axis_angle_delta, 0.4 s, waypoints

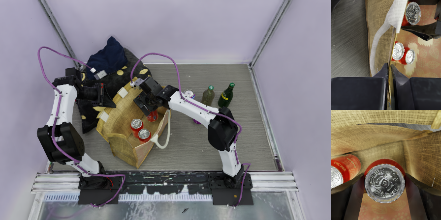R 334 82 142, 42 43 -80, 74 -67 3, 66. L 307 242 210, 27 -75 -60, -42 -66 63, 4. Camera -175 -2 971, 51 0 -86, 0 -100 0

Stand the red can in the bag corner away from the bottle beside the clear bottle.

right position: -3.3 -2.3 19.2; rotation: 0.77 -0.55 -0.31 16.3; gripper: 2.4
left position: 0.0 0.0 0.0; rotation: 0.06 1.00 0.02 0.1; gripper: 0.0
